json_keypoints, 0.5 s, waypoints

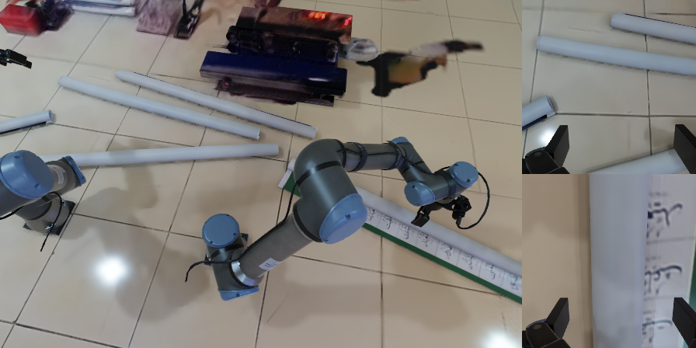R 250 -1037 74, 0 0 -100, -95 31 0, 87. L 374 421 426, 47 -2 -88, 2 -100 3, 88. Camera -294 -547 1149, 49 9 -87, 19 -98 0
{"right": {"points": [250.2, -1036.9, 193.6, 301.4, -1053.8, 73.7, 199.2, -1020.5, 73.5]}, "left": {"points": [316.8, 422.6, 531.8, 374.8, 366.8, 427.8, 372.3, 474.3, 424.3]}}

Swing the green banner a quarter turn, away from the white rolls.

{"right": {"points": [251.5, -1038.5, 173.0, 301.3, -1054.9, 52.4, 199.8, -1019.5, 53.5]}}
